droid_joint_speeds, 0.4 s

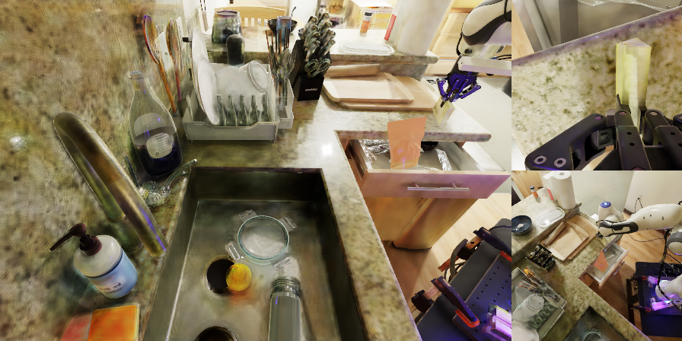R joints -39 28 0 -101 0 129 14, 513 -412 82, 0 0 -100, 81 59 0, 10. Camera 267 618 494, 58 -44 -68, -59 -81 2

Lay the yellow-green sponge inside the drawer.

[-0.17, -0.25, 0.01, -0.47, 0.18, 0.21, -0.52, 1.00]
